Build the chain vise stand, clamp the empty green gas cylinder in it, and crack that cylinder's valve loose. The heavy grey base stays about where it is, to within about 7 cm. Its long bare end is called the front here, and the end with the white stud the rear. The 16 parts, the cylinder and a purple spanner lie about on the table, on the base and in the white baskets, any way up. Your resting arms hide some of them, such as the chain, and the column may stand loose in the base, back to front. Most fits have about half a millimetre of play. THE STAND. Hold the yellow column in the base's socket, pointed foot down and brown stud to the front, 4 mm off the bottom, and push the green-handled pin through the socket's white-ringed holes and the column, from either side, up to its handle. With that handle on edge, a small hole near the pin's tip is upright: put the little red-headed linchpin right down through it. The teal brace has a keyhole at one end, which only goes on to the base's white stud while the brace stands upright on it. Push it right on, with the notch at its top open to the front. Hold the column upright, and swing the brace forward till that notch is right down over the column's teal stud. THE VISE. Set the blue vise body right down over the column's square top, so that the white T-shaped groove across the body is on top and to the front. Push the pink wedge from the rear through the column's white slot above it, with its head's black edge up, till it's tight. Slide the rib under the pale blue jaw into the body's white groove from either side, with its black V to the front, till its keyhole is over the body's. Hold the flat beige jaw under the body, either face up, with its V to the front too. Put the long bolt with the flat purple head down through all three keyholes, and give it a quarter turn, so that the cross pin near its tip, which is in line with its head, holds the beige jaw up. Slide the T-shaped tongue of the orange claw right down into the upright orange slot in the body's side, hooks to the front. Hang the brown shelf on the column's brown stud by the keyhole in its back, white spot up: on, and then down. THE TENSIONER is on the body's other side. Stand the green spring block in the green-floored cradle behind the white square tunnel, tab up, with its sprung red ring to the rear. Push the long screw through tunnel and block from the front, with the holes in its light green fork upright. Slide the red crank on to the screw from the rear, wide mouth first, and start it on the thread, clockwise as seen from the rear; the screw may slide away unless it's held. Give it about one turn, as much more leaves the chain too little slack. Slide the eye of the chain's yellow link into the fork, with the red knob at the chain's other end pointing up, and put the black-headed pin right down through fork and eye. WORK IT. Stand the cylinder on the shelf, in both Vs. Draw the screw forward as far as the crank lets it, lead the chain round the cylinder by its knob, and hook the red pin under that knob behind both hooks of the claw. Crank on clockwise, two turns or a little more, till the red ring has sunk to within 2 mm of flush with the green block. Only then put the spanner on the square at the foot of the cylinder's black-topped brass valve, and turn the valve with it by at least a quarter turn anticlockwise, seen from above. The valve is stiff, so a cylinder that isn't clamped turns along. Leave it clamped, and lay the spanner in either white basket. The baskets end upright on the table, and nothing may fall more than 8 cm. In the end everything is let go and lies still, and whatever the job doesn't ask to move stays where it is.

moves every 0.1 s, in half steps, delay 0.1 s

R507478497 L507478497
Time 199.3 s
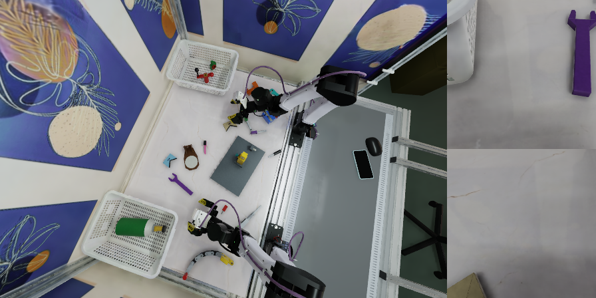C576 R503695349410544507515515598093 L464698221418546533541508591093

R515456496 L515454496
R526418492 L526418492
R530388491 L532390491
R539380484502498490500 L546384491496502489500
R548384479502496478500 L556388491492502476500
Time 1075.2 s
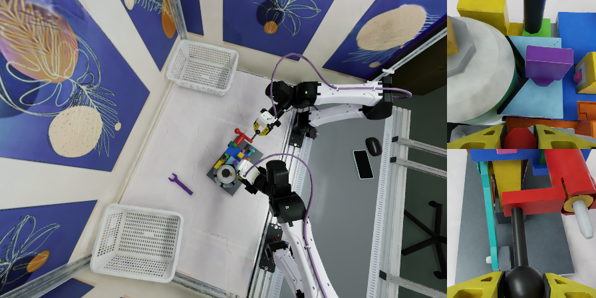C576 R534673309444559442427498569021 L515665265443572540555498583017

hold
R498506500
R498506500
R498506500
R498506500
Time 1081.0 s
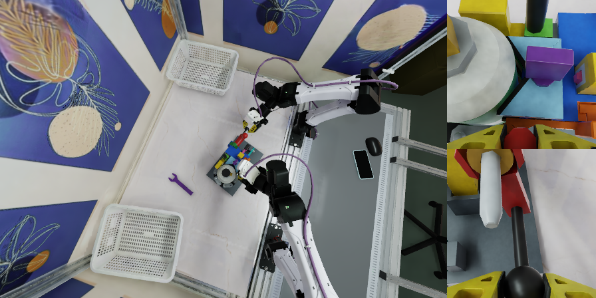C576 R524684316443560444429497570021 L515665265443572540555498583017

hold
hold
hold
hold
hold
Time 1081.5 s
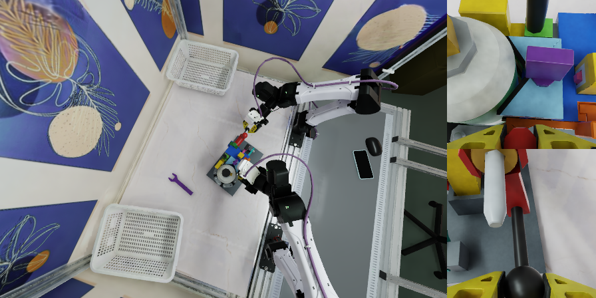C576 R524684316444560443428499570021 L515665265443572540555498583017

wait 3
R502498498
R505498495
R510498491
R514498488
R514498486
R514498486
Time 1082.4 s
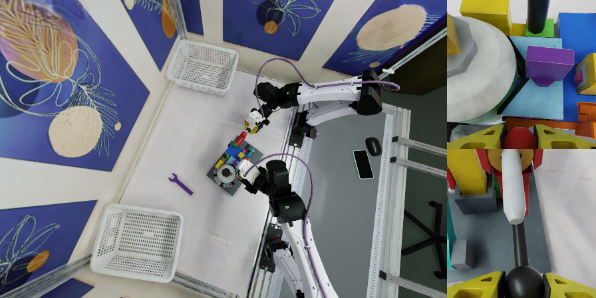C576 R526684315443559443428498569021 L515665265443572540556498583017

R514496488
R514496488
R512494488
R512494490
R511496492501504496490
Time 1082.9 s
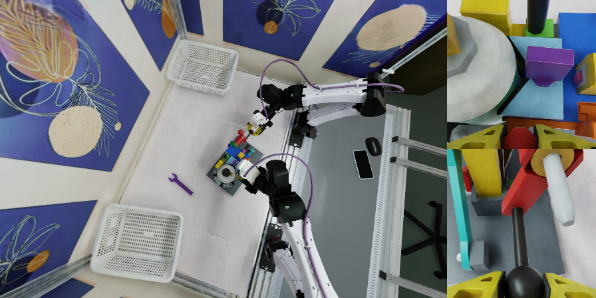C576 R529683312444558441427498568021 L515665265443572540556498583017

R511494492503504496490
R511492492
R507494493
R505496497
hold
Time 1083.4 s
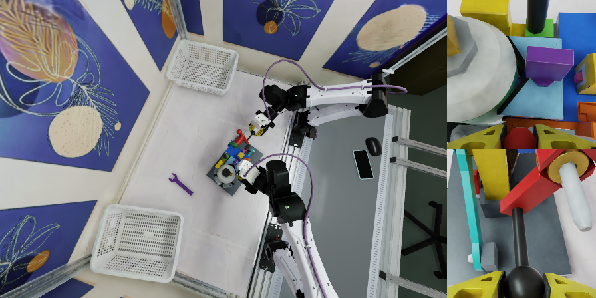C576 R531682311444559442427498569021 L515665265443572540555498583017

hold
hold
R500498500502504498522 L500500500502500500522
R498500500502504498522 L500500500502500500522
R498500502502504500518 L500500502502500500518
R490504515504508501500 L503496507
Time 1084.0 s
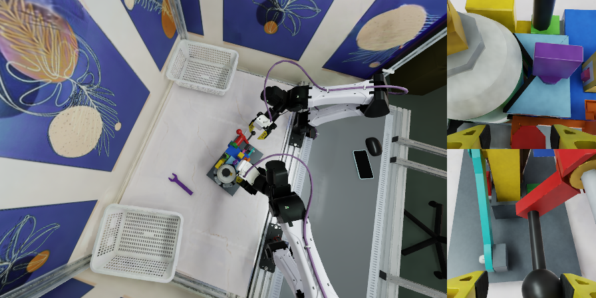C576 R532681308446559440426499567041 L515666264442572538555500584037

R488504514504508499500 L505496509
R490504515504508501500 L505496509
R494498521505510507500 L514482502510504500505
R500492526506512513500 L525466494516506503505
R507486530507514519500 L523458471518508503500
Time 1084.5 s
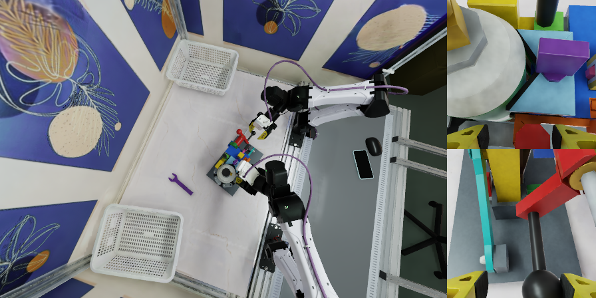C576 R533681309445558441426499568042 L515667263442573537555500584040

R509482532509514522500 L520448455522508504500
R508480528509512522500 L504456436518506503500
R506480525509510522500 L494470426510506502500
R503484521507506517500 L490484436504508499500
R502482512511500518500 L481498440498510498500
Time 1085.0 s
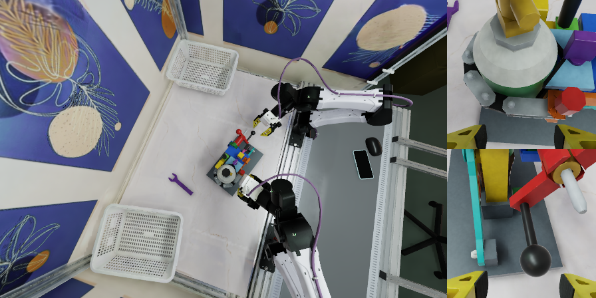C576 R536677313434552447432489573042 L515660252440567544554493584042

R501478504513494520500 L477506444496514497500
R502478500515490521500 L474510447496516497500
R503476496517488521460 L466508460498518498500
R501476494517484521460 L458508475500522498500
R501472492519484521481 L448510485502522498500
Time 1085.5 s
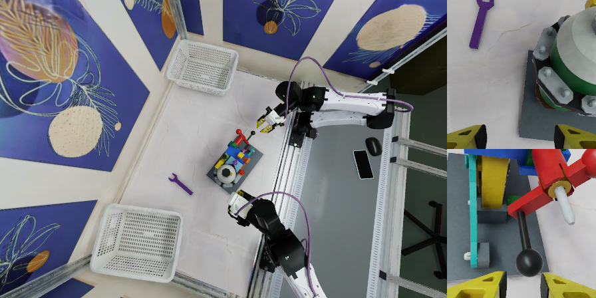C576 R536673313430548447432478570010 L505663237439569538550496586042

R499466492518482523500 L439508500506524501500
R500458490520482526500 L434508518508526503500
R498452488520480528500 L429508527509528506500
R494452485519480530500 L427508537511526508500
R492456487519480530500 L422506544513526510500
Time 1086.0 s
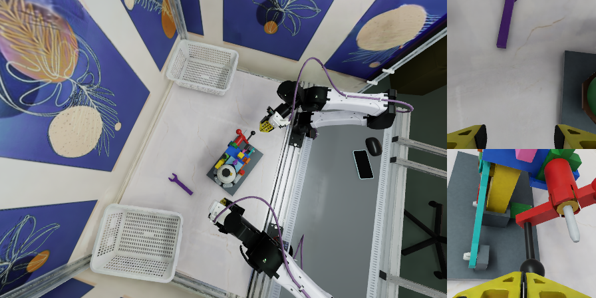C576 R537671311431546444428466561000 L491670230443574535550498587042

R490460486520480528500 L419504550512524512500
R486460486521482530500 L415500551512522514500
R482460485521482532500 L410492552514520516500
R478462486521482532500 L404482553515518519500
R471462489521484534500 L400478557517518521500
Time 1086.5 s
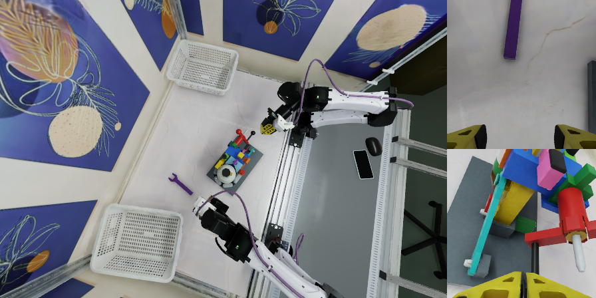C576 R538668307434545440425455549000 L477682232447578534553498585042

R467462489522484538500 L402482557515516521500
R465464488521486536500 L410486556515516519500
R465466490521486536500 L417496559515516519500
R465468490522486536500 L421504562515516519500
R465470492521488534500 L431502560516514517500
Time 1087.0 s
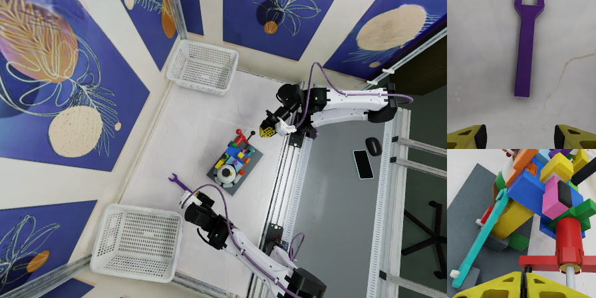C576 R537666303436541435427443536000 L463690236447577535554499584042

R465470492521488534500 L433504560514514516500
R463470492521490534500 L438498559515514519500
R462470494521490534500 L440494559515514519500
R461472494519492533500 L449492554514514516500
R458474497517494533500 L453486553514514516500
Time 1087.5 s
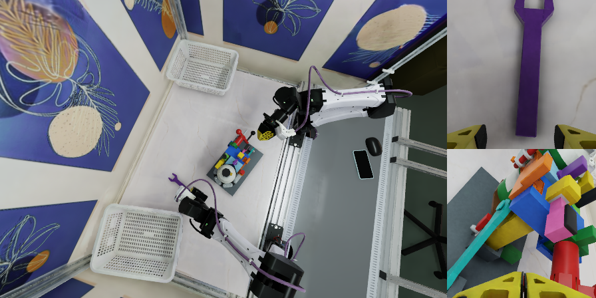C576 R535666299439540431430433524000 L455700241447577535555500584042

R460474498515496531500 L457480552514514516500
R464476500514498527500 L464478547514512516500
R464480500514500525500 L471472544514512514500
R464484500512500524500 L475466541512512514500
R462484500512500524500 L478464537512512512500
